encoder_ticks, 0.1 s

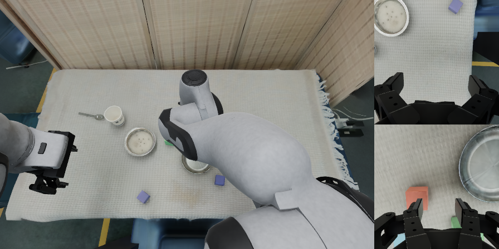R joints 10 27 8 -115 -6 141 77, 573 -69 86, -1 -1 -100, -98 19 1, 44. L joints 1 -41 0 -153 0 113 45, 332 256 319, 2 -1 -100, -100 -2 -2, 85. Camera 240 -74 858, 40 3 -91, 7 -100 0
2161,2351,2140,738,1980,3647,2929,44,2060,1576,2053,305,2044,3329,2560,85

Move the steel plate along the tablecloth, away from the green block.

2140,2293,2143,638,1989,3701,2909,36,2060,1576,2053,305,2044,3329,2560,85
